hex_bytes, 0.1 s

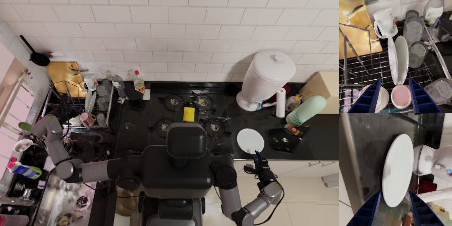R 603 1230 355, 1 48 88, 0 -88 48, 46. L -573 1027 601, 11 63 77, 98 4 -17, 45. Camera 1271, 1 88 48, 100 -2 0

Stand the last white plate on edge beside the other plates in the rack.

7FE8018068008008008BD8008008008008008008D2
